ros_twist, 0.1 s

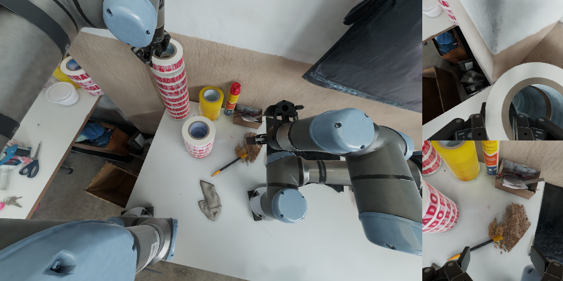R 249 -247 270, 34 0 -94, 0 -100 0, 87. L 572 123 377, 26 22 -94, 64 -77 0, 35. Camera 77 7 751, 37 -12 -92, -15 -99 7

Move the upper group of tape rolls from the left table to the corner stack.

right_twist: {linear: {x: 0.000, y: 0.000, z: 0.000}, angular: {x: 0.00, y: 0.00, z: 0.00}}
right_gripper: {position: 0.087}
left_twist: {linear: {x: -0.003, y: 0.004, z: -0.056}, angular: {x: 0.00, y: 0.00, z: 0.00}}
left_gripper: {position: 0.000}
